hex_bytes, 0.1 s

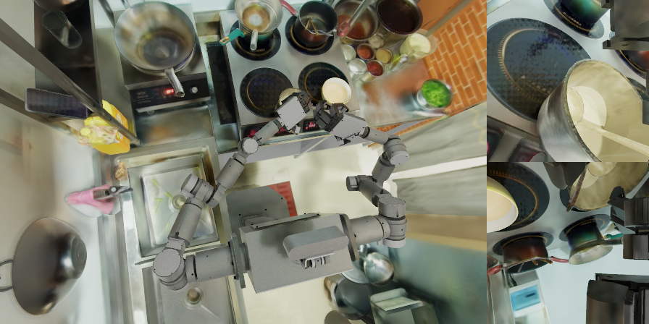R 446 847 410, -11 57 82, 73 60 -32, 48, tips -60 -64 139, -71 -119 138, -47 -138 137, -6 -89 62. L 304 914 440, -2 95 32, 43 -28 86, 93, tips -61 62 142, -79 165 130, -58 192 129, -11 105 33. Camera 1399, 10 97 21, 100 -10 0

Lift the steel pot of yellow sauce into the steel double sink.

80080080080080080099380080080080080080080080080080080080081480380780B7FC7F846D800800800800800800800800800800800800
